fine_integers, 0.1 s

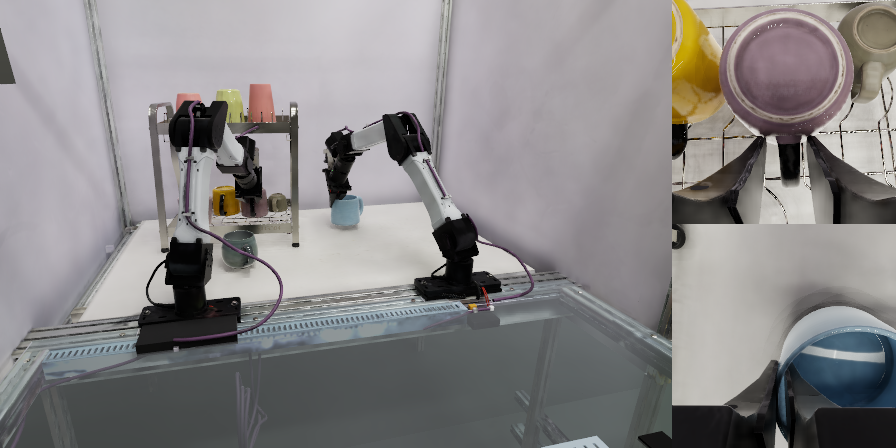R 540 -116 83, 59 16 -79, 10 -99 -12, 6. L 519 157 122, 87 -15 -48, -17 -99 0, 29. Camera -824 188 469, 92 -22 -31, -23 -97 0
53991,-11550,8301,-28409,-884,-9389,558,51918,15704,12200,26177,-2196,15568,2861

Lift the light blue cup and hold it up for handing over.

55172,-11002,13594,-27171,-271,-10445,0,50508,16092,9599,26951,-2369,14541,2940
